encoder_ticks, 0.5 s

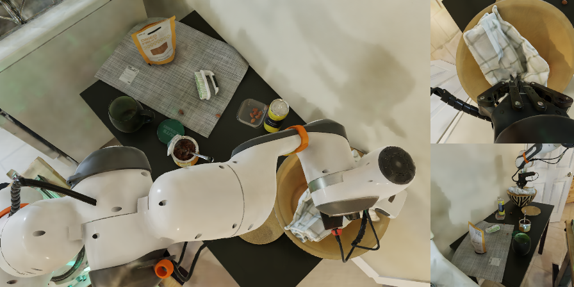R joints -43 37 5 -84 -4 122 1, 557 -455 165, -1 -1 -100, 62 78 -1, 10. Camera 242 -311 1104, 23 20 -95, 64 -77 0
1562,2468,2102,1094,2004,3439,2061,10

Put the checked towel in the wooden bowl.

1556,2477,2108,1095,2007,3443,2055,0
